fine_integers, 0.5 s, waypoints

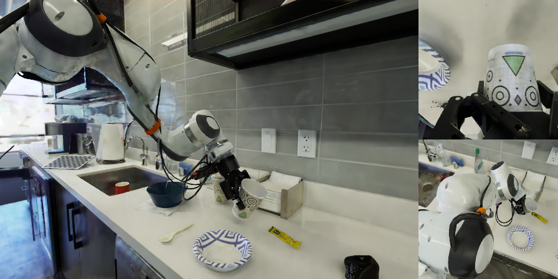R 663 -94 86, 8 -54 -84, 100 9 4, 72. Camera 107 -435 359, 73 67 -10, 68 -74 0
66283,-9409,8611,17974,19427,-4885,7178

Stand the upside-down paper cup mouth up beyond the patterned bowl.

66812,-10414,8680,14415,17259,-7818,7107
